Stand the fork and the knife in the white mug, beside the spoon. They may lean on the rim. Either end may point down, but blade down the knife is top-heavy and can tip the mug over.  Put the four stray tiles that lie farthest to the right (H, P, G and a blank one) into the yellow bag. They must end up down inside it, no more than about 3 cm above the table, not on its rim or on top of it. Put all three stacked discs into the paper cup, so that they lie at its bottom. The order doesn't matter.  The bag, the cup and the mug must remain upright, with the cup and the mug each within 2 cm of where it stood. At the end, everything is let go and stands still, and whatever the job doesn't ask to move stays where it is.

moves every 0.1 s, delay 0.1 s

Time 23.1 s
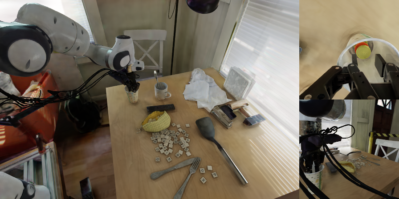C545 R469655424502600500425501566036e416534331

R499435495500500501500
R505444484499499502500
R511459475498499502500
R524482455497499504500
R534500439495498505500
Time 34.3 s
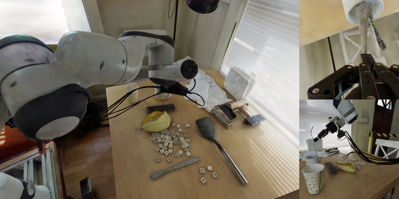C545 R523627427488560579402479502007e448544305

R502527509504498499494
R502525510504499499494
R503524511503499499494
R502523511503499499494
R503523511503499498494
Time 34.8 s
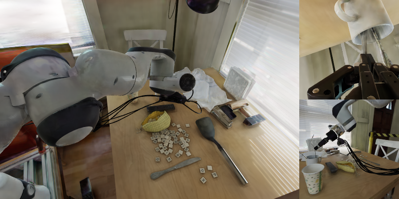C545 R523642428488560579403478502007e452552306

R502513510503499498494
R502503509503499498494
R501496508502498498494
R500496506502498498494
R499496506502498498494
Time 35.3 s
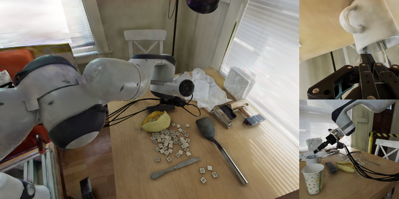C545 R524647429488559580403478502007e453556307

R499496505
R499496504
R500496502
R500497500
R500497500
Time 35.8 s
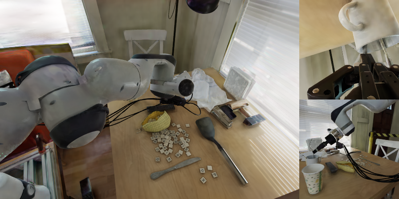C545 R524646430488558581402480500007e453557308

R499498499
hold
R498499499
R498499499
R498499499
R498499499
R498500499
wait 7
R500499499499500500514
R500499499499500500510
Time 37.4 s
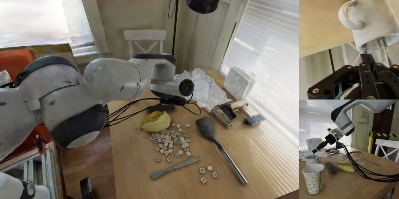C545 R524646430488558581402479500007e453557308

R499499499499500500510
R499498499
R501489487
R503479475
R504473453495503501500
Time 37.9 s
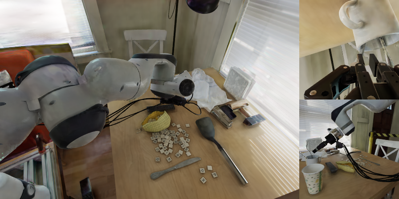C545 R524645430488558581402480500017e453555307

R503470435491507501500
R498480424484513503500
R492491419479517504500
R488503418474521505500
R487509418471523505500
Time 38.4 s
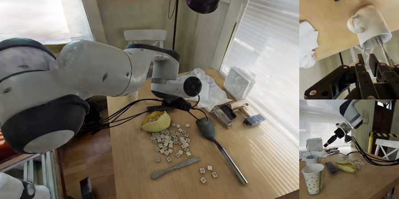C545 R528637406495568573404476517017e447539299

R488512418469524506500
R490512419470524506500
R491512421471524506516
R492513422472523507516
R492516424473522509513
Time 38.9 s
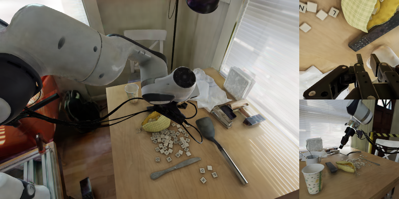C545 R527643375504590543417479551030e436526299

R491517426473522511500
R492520427474521513500
R493521428475520514500
R495523429475520515500
R499524430476519516500
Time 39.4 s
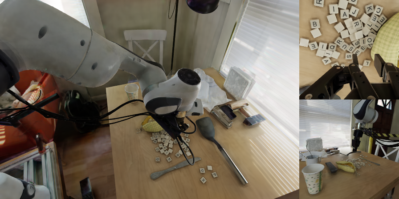C545 R523650348495599515436485575033e433524300

R503527432476518517500
R506531433477518518500
R509534438479516518500
R511537443481514517500
R513543460485509513500
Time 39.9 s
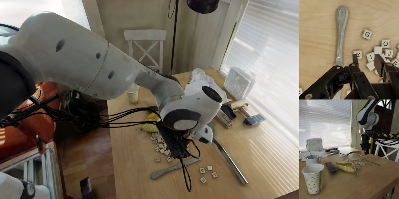C545 R519658318468594492461494592033e441532300

R514548475489505508500
R514538490492502504500
R512525499494500501500
R512511503496499500500
R511503503497499499500
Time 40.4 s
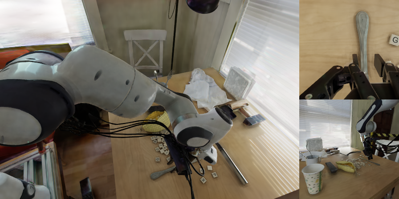C545 R520670311460591488466498594033e449542301

R510501503497499499500
R508503502497499499500
R506504502497499499500
R503506502
R501505502
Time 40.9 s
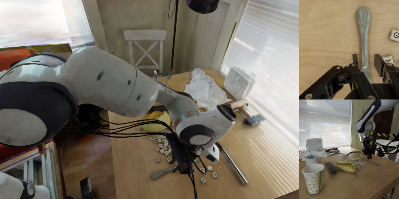C545 R522669311461591486466500594033e449544302

R500503502
hold
hold
R500498499
R500498499
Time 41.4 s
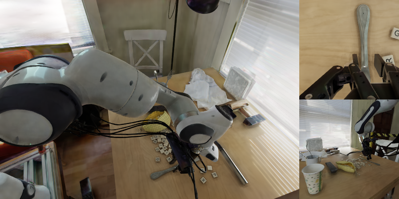C545 R523671311461591485466501594033e450545302

R499498499
R499498499
R499498499
R499498499
R499498499
R499498499
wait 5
R498500500
R498501500
R498501500
hold
hold
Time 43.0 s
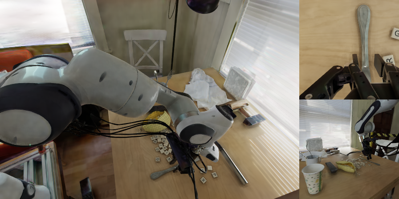C545 R523670311461591485466501594033e450545302

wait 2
R500504501
R499509502
R499514502501499500500
R500518502
R502516502
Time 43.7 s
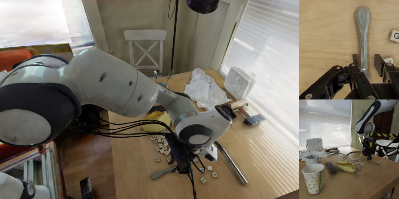C545 R521671311460590485466500594033e450545302

R504514501
R506512500
R507511500
R508510500
R507510501
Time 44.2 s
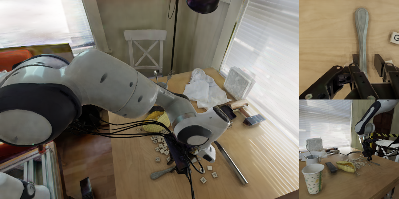C545 R520673312460590485465500594033e450545302

R506509501500499499467
R505507501500499499467
R505504501500499500470
R504501501500499500481
R503501500500499500487
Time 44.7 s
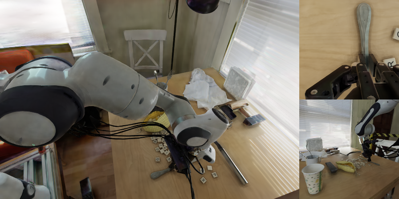C545 R521675312461591485465500594013e450546303

R502501500500500500487
R501501499500500500487
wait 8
R500485500
R499470501
R499450512502498497490
R497431523503496494490
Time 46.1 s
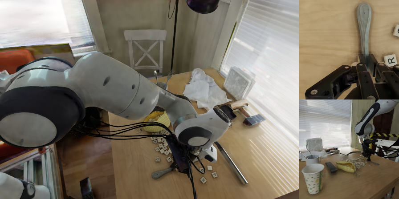C545 R524673312463592486464500593013e449544303

R493424544506493489490
R487424561509491484490
R482431572512489481490
R479438575513488479490
R477442573514487479490
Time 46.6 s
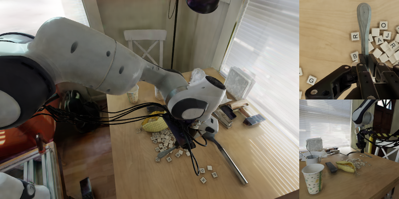C545 R528651336483598494454497589013e439532303

R478444571515487480490
R479445569516487480490
R480445569517487481490
R481448571519486481490
R481451573520486482490
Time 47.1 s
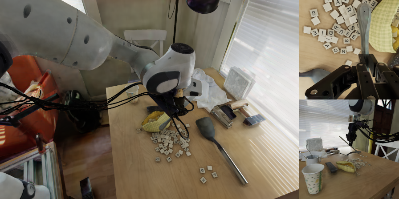C545 R527635363507599512440495580013e428522303

R482457576521486482490
R483462577521485483490
R484469579521485483490
R487475580521485484490
R490484582522485484490
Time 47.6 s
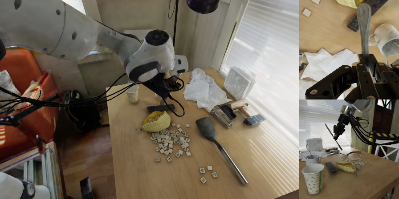C545 R524622395523588541424490564013e425520304

R494491583522485485490
R499497586522485486490
R503500588523485486490
R506500578521488488490
R508499567519490491490
